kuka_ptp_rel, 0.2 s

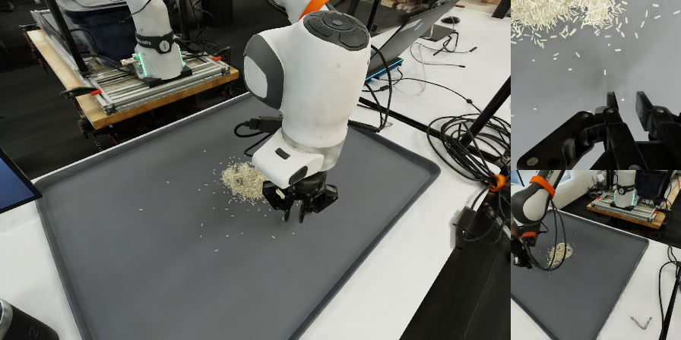R joints -4 61 -7 -62 8 123 35, 767 -99 36, 1 1 -100, 71 70 1, 24. Camera 924 -352 454, -52 47 -72, 65 76 3

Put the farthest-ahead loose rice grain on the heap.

PTP_REL {A1 -0.09, A2 1.67, A3 -0.05, A4 1.49, A5 0.15, A6 0.06, A7 0.15}
GRIP(24.3)
